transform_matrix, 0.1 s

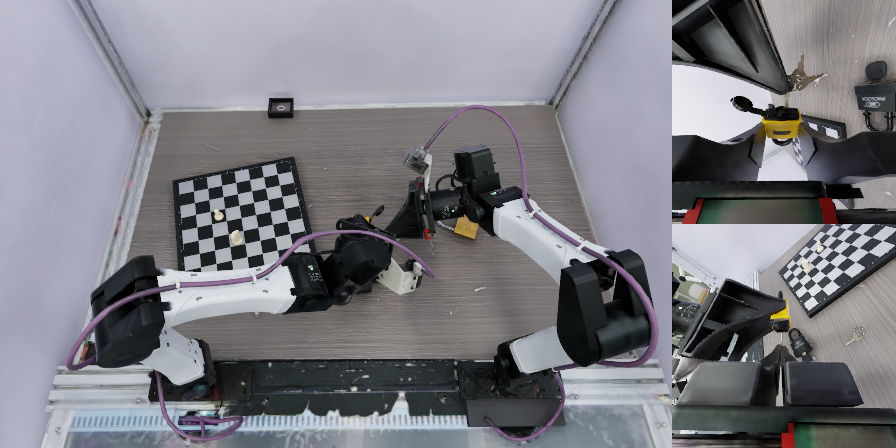R 250 -71 186, 0 96 -28, 82 -16 -55, 3. L 250 -13 185, 76 -39 -51, -50 14 -85, 44. Camera -172 12 953, 49 2 -87, 0 -100 -3
right matrix: 0.570 0.821 0.002 0.250 0.227 -0.160 0.961 -0.071 0.790 -0.548 -0.277 0.186; gripper: 0.003
left matrix: -0.404 -0.502 0.765 0.250 -0.911 0.141 -0.388 -0.013 0.087 -0.853 -0.514 0.185; gripper: 0.044

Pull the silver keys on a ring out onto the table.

right matrix: 0.539 0.843 0.001 0.249 0.228 -0.147 0.962 -0.071 0.811 -0.518 -0.271 0.189; gripper: 0.000
left matrix: -0.419 -0.513 0.750 0.248 -0.902 0.139 -0.408 -0.018 0.105 -0.847 -0.521 0.184; gripper: 0.000
